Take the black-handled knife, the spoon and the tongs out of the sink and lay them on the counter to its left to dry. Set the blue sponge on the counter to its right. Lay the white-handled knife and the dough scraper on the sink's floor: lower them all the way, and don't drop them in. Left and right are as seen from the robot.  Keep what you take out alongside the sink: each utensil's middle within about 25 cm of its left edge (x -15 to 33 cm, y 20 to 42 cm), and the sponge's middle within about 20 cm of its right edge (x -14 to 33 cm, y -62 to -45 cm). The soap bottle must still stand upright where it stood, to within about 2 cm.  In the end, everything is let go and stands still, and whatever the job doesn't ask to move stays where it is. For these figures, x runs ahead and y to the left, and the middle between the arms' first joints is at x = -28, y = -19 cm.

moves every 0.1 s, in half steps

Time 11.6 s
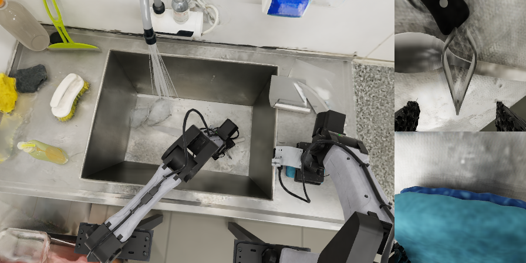C575 R576690273515599495516503599064 L528777304525597505579476557064

R503498506 L504496504
R503498506 L502496504
R503498506 L502498504
R503498506 L502498504
R503496506 L502498504
R503496506
R503496506
R503496506 L505512491502498498508
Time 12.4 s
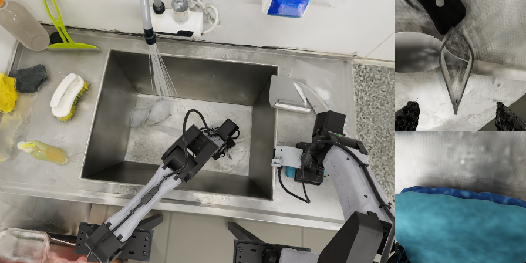C575 R576690273515599495516503599064 L528776304525597506579476557065

R502496504 L512526479502496498508
R500496504 L514536477502498500505
R500496504 L510544477
R500496504 L507538491
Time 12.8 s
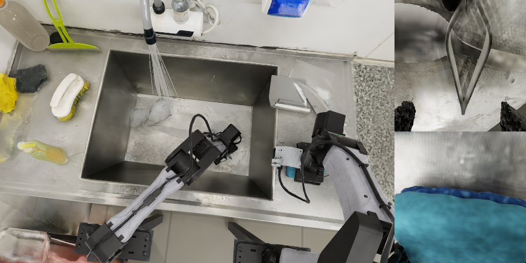C575 R576690273515599495516502599064 L530781299524597504580478556071

R500496504 L505528506
R500496504 L505520514504496498500
R500496504 L503516512
R498496504 L499516508
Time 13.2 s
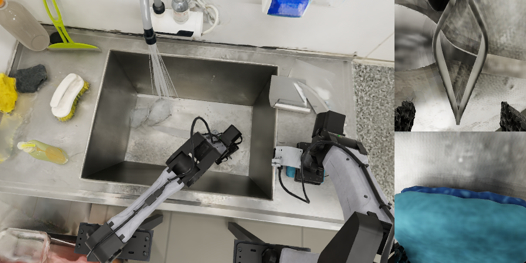C575 R576690273516599496516502599064 L532783301526596505579475556071

R498496502 L496516504
R498496502 L490518499
R498496500 L485518493
L483520490
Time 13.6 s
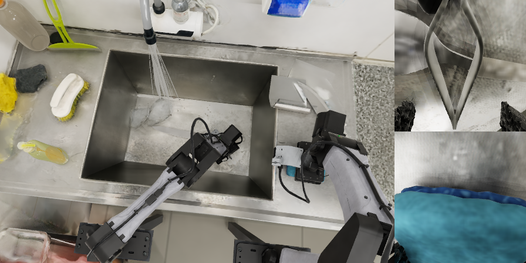C575 R577690274516599497516500599064 L533784301527596506579475556071

L481522488498496504500
L477526486499496506500
L474526484497498506500
L477526486499498506500
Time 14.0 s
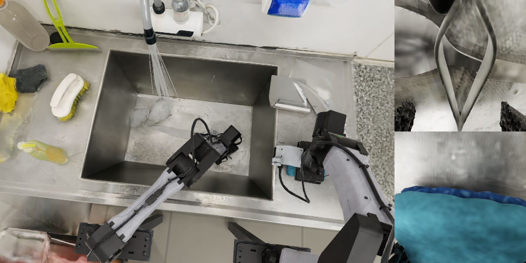C575 R577690274516599497516500599064 L532785301526596505579475557071

L476528484499498506500
L476526484499498506500
L476526484499498506500
L476526484499498506500
L476526484499498506500
L476526484499498506500
L476526484499498506500
L476526484499498506500
L476526484499498506500
L487520493500498504460
L500514500502498502460
R500500498498500502527 L502512502504498500460
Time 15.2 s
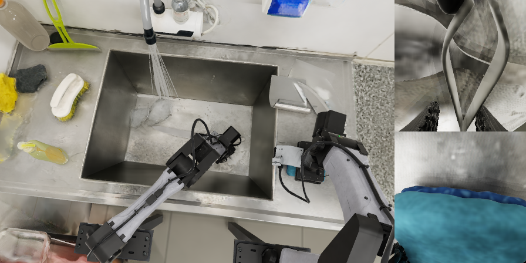C575 R577690274516599497516500599066 L532786300526596505579476557028

R500500498498500502527 L502506504504498500467
R498500498498500502520 L496508500502498502476
L494508501502498502486
L494508503502498502486
